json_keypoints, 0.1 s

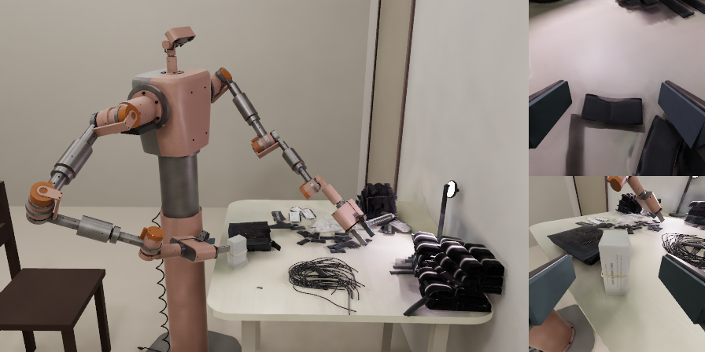R 321 -306 108, 41 88 -26, 91 -42 2, 72. L 773 91 26, 72 -17 -67, -23 -97 0, 77. Camera 990 -1676 917, -32 88 -34, 94 34 0
{"right": {"points": [272.1, -410.7, 139.7, 279.1, -286.4, 107.7, 362.9, -324.9, 109.2]}, "left": {"points": [686.5, 111.1, 106.3, 761.9, 43.4, 25.6, 784.2, 138.3, 25.7]}}

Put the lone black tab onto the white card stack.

{"right": {"points": [272.0, -410.6, 139.5, 279.5, -286.5, 107.5, 362.3, -324.6, 109.1]}, "left": {"points": [686.2, 111.3, 103.9, 761.9, 43.0, 23.9, 784.1, 138.4, 23.3]}}
